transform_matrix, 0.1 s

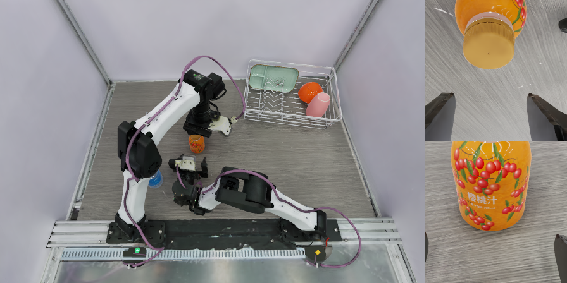R 276 111 49, 99 -15 -1, -15 -99 0, 87. L 347 95 159, 2 0 -100, -93 37 -2, 49. Camera -115 16 852, 50 2 -87, -1 -100 -2
right matrix: 0.006 -0.149 0.989 0.276 -0.003 -0.989 -0.148 0.111 1.000 -0.002 -0.006 0.049; gripper: 0.087
left matrix: -0.373 -0.928 0.017 0.347 -0.928 0.373 0.000 0.095 -0.007 -0.016 -1.000 0.159; gripper: 0.049

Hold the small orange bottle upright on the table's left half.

right matrix: 0.010 -0.145 0.989 0.277 0.017 -0.989 -0.145 0.111 1.000 0.018 -0.007 0.045
left matrix: -0.373 -0.928 0.016 0.346 -0.928 0.373 0.001 0.096 -0.007 -0.015 -1.000 0.159; gripper: 0.048
